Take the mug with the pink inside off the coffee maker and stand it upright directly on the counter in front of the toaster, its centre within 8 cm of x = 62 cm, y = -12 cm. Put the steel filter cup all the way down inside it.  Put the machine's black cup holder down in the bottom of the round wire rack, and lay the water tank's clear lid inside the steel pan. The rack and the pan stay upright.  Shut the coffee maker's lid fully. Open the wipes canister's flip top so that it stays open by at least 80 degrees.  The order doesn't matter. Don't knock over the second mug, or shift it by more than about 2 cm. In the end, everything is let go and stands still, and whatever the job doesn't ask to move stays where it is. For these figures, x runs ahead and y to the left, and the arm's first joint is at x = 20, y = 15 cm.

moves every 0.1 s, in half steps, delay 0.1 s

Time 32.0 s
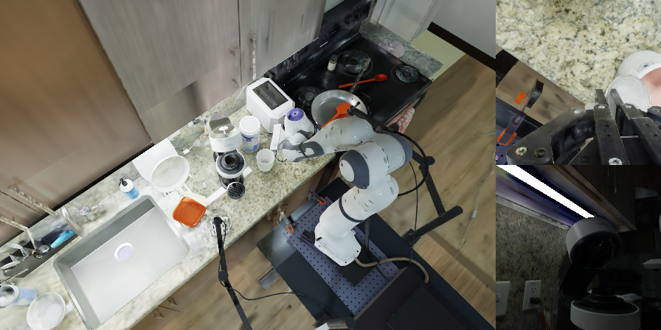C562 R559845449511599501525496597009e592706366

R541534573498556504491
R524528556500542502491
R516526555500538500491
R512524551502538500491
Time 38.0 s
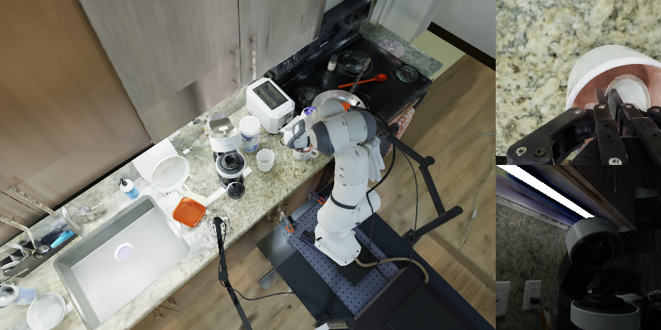C562 R571876471501600499571500570009e577721399

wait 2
R500500498500500502514
R500500498500500502507
R500500498500500500507
hold
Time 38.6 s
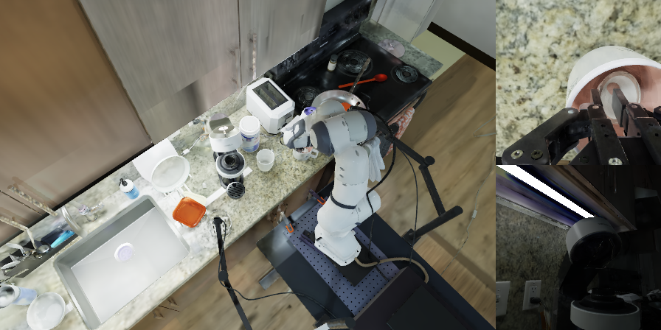C562 R571876471500600499571500570017e578721399

hold
hold
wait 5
R500464498
R502430498
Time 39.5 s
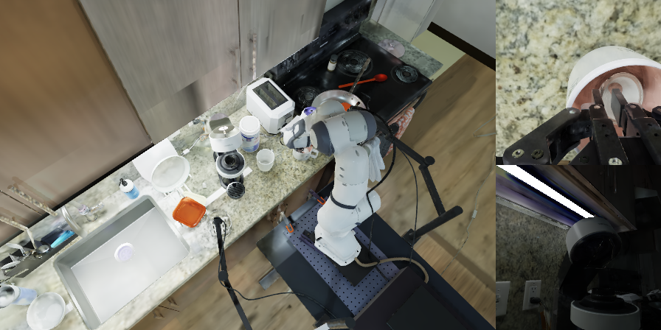C562 R571876471500600500571500570016e578720398

R496394494498502504500
R487366489497506508500
R464352475491512521513
R445350462486518531513
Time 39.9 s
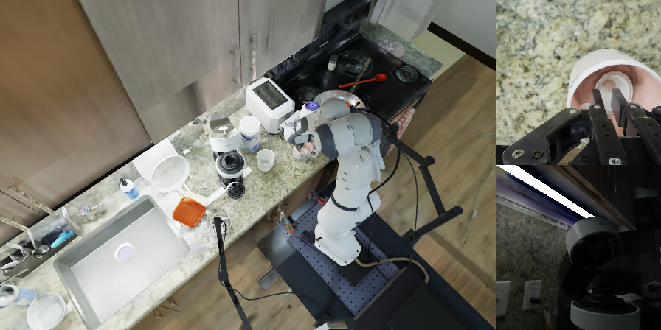C562 R569865472498600499571502570017e580716392

R428358449483522539519
R418366446483524545510
R413394440483522547514
R415420436483520547506
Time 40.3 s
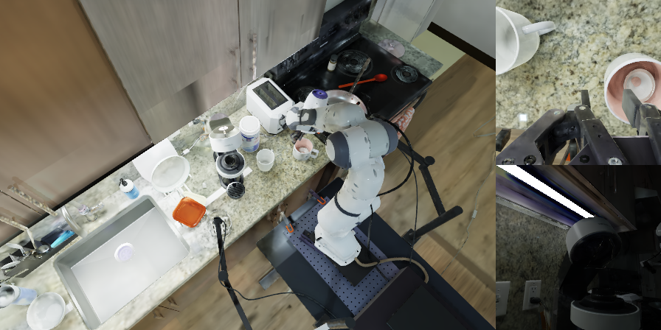C562 R559846468480598494577520560038e587710379

R440450446487512535505
R442472442487512535500
R435484437485514537500
R446488448488512531500
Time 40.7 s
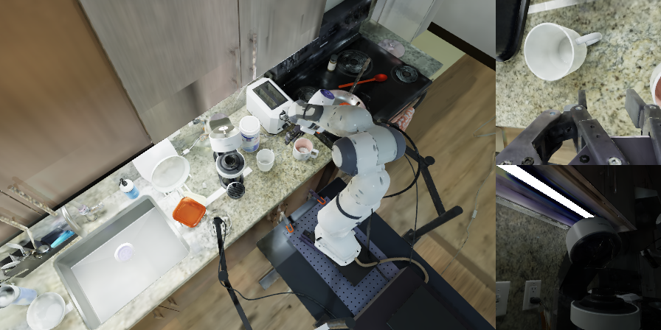C562 R548839459459591489576541550043e589707373

R446496444488512533505
R440498440487514535505
R448498446488512533500
R446506444488512533500
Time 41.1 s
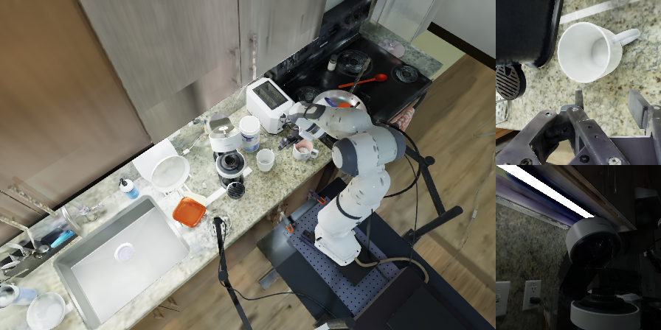C562 R541841453447584487573553542049e589707373

R442512442488514535500
R446514448490512533500
R446524446488512533500
R444530446488512533500
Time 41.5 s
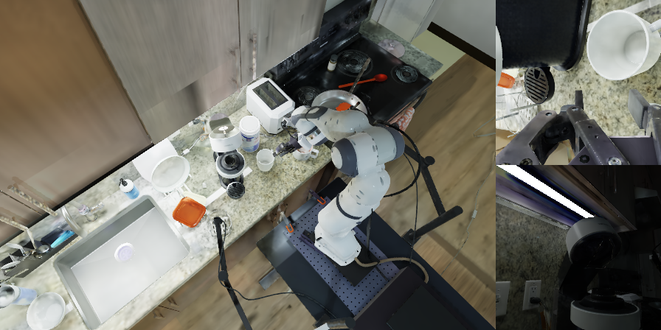C562 R533843444434573487567566534049e588708374

R448532450488512531500
R448538450488512531500
R444540448488514533500
R446538452488514533500
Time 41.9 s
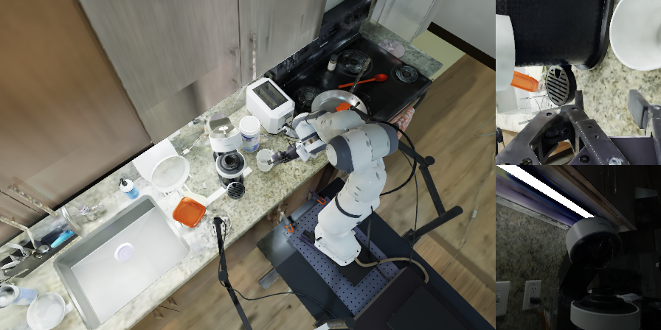C562 R525848435422562487557578525049e585709378

R446542450488514533500
R446546450488514533500
R449544454490514531500
R447546454490516533500
